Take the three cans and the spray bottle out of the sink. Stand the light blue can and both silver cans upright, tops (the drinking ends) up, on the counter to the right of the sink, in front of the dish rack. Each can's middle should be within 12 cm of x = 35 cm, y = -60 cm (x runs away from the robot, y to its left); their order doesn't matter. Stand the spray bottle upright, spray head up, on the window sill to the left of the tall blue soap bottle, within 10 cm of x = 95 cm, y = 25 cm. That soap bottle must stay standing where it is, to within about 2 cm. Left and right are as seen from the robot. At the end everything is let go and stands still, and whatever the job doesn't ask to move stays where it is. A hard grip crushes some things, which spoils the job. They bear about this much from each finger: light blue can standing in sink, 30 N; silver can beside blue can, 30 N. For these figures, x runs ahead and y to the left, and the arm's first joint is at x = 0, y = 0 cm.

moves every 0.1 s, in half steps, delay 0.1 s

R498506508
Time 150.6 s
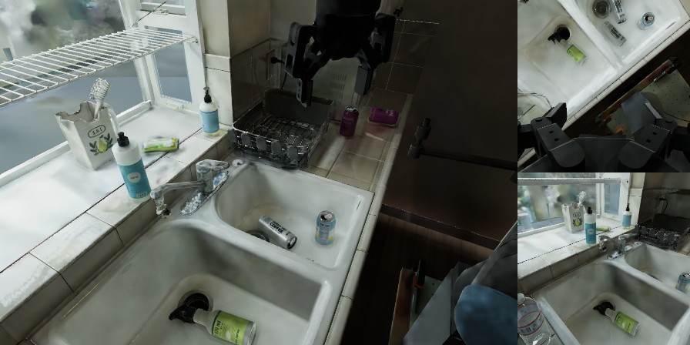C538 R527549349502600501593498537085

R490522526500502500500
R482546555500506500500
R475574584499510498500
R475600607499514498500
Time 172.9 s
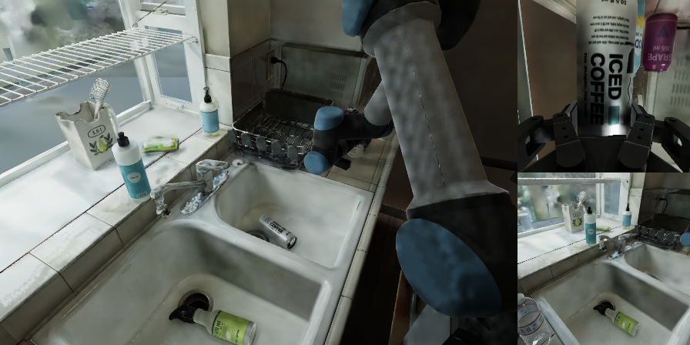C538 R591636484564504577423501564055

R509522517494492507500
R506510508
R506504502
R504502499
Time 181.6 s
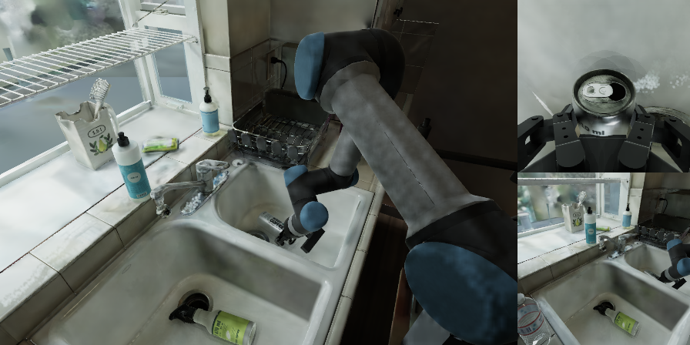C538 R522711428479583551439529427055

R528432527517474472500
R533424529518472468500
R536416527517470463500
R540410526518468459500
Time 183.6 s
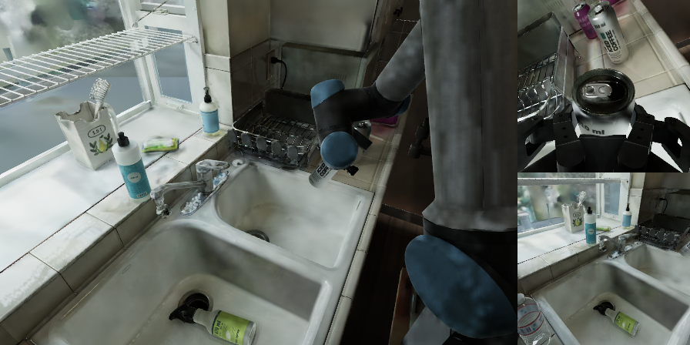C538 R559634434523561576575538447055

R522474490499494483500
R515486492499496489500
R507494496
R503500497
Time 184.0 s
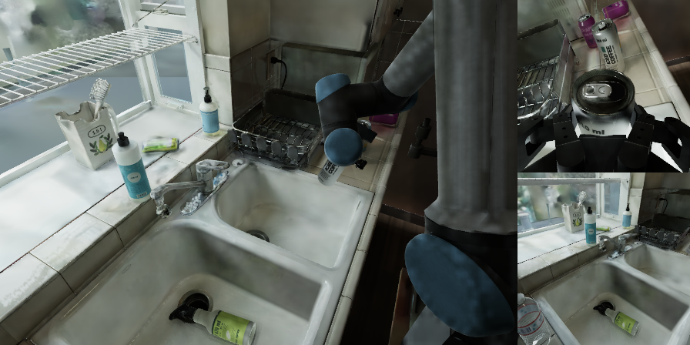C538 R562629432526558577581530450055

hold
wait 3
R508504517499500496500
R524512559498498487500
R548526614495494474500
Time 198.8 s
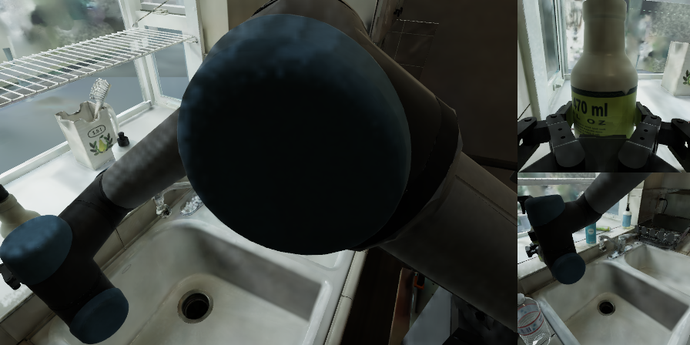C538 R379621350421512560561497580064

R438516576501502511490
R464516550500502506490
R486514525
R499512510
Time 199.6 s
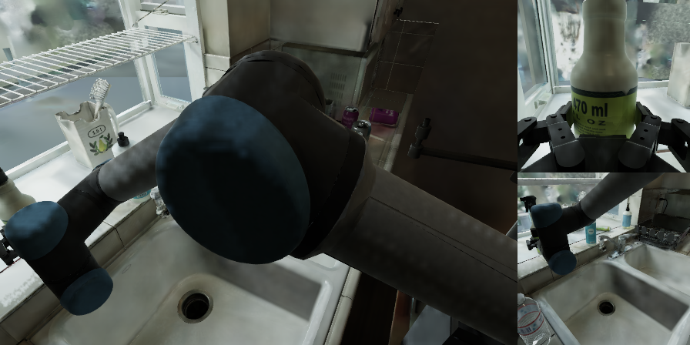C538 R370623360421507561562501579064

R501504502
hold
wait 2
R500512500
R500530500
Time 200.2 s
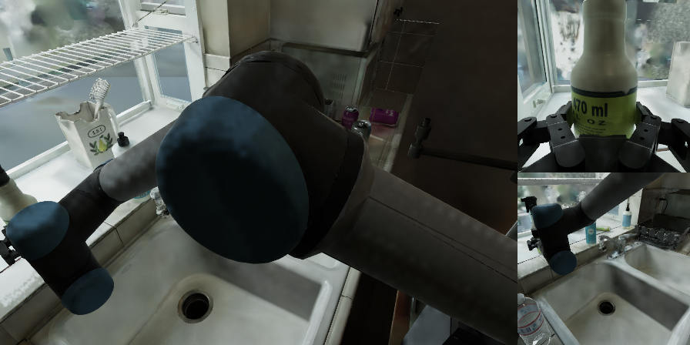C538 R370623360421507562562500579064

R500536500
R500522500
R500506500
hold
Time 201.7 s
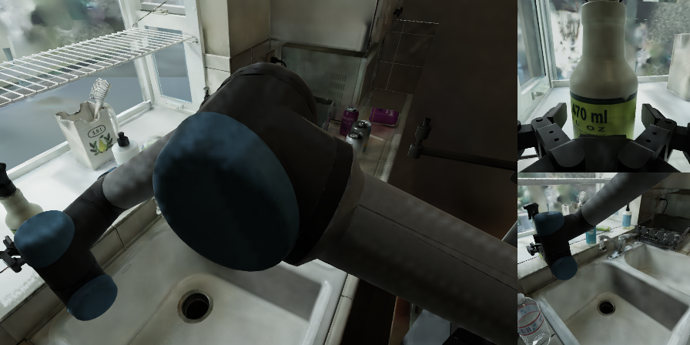C538 R371628360422507562562500579085

R576492433
R603486413
R606482417
R578484440
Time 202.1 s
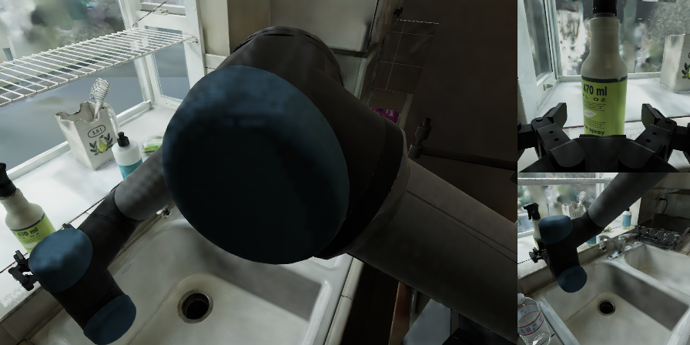C538 R385628349422507562562500579085

R538488470
R507492490
R497494495
R499494496
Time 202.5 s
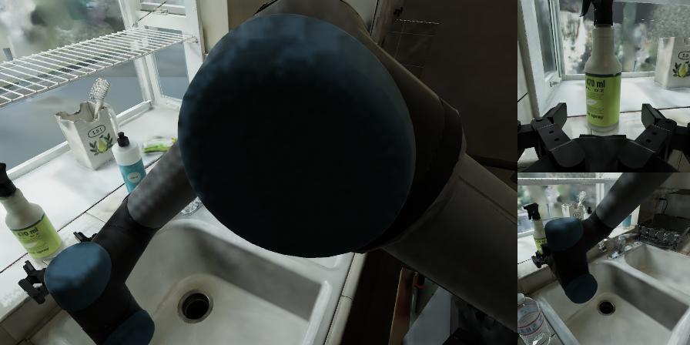C538 R392627344422507562562500579085

R499496498
hold
hold
hold
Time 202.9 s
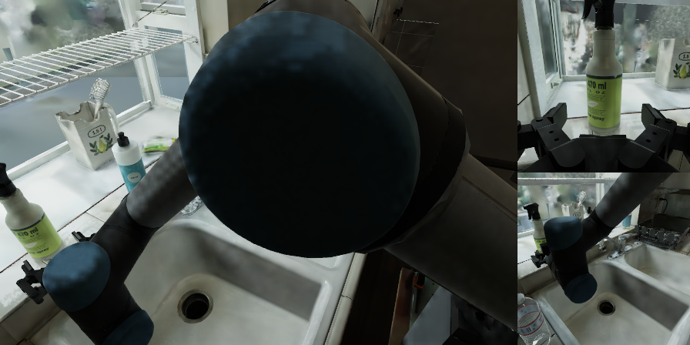C538 R392626344422507562562500579085

hold
hold
hold
hold
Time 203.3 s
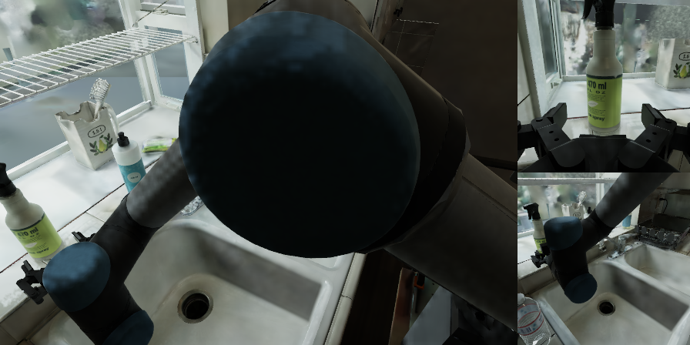C538 R392626343422507562562500579085

hold
hold
hold
hold
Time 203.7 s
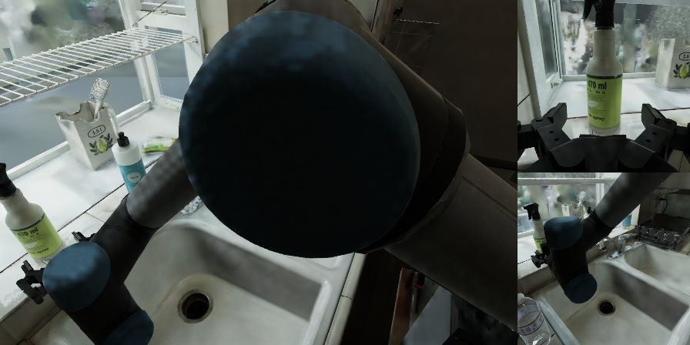C538 R392626343422507562562500579085

hold
hold
hold
hold
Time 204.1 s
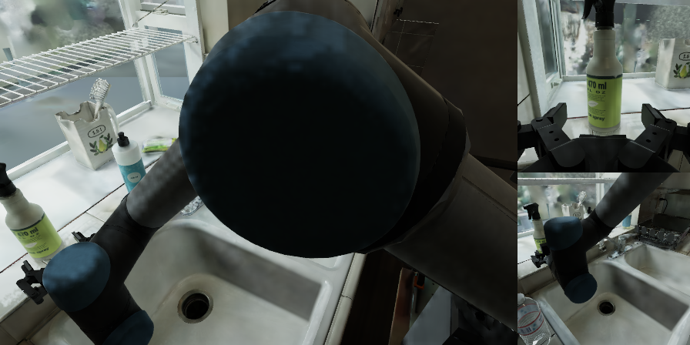C538 R392626343422507562562500579085

done
